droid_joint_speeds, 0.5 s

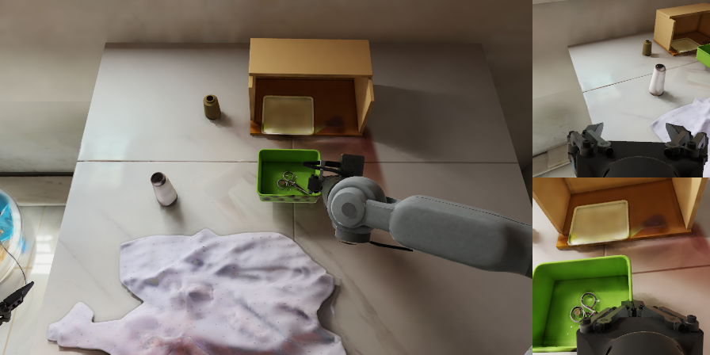R joints 34 42 -84 110 137 -3 54, 561 -133 62, 57 10 -82, -2 -99 -14, 2. L joints 134 -48 -112 -122 -52 33 50, 299 444 208, 74 -34 -58, -41 -91 1, 89. Camera 127 -9 936, 45 0 -89, 0 -100 0

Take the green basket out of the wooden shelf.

[0.00, 0.03, 0.00, -0.02, 0.00, -0.02, -0.01, 1.00, -0.01, 0.02, 0.02, -0.02, -0.01, 0.00, -0.03, 0.45]
